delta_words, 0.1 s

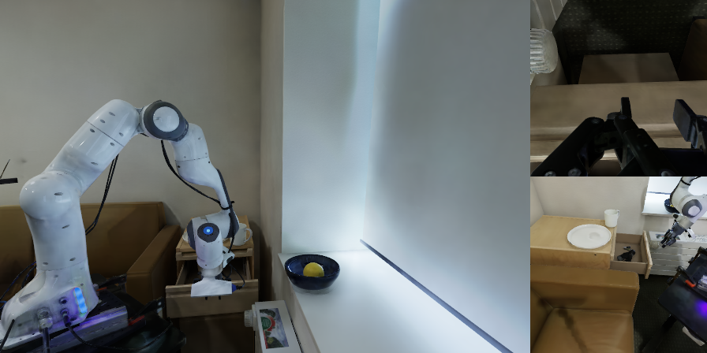R -199 593 935, -7 90 42, -100 -4 -8, 47. Camera 737, 0 14 99, 100 0 0

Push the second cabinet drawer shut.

R left 12 down 47 away 24 tipaway 3 ccw 2 tipright 1 open 1
